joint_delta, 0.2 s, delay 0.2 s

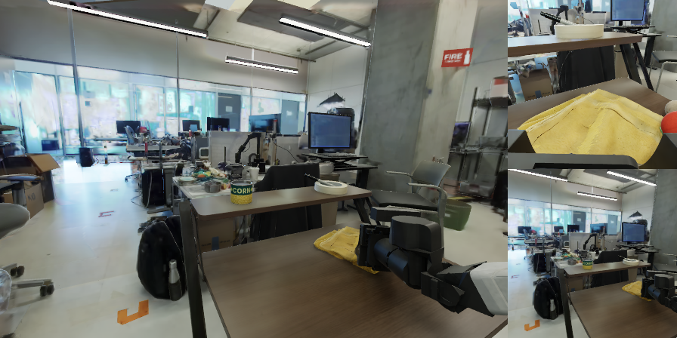R joints 4 189 153 26 29 6, 734 -28 26, 89 -43 -14, -44 -90 -2, 44. Camera 361 471 342, 90 -40 -18, -40 -92 3

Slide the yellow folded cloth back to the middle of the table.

R436508510493268450499
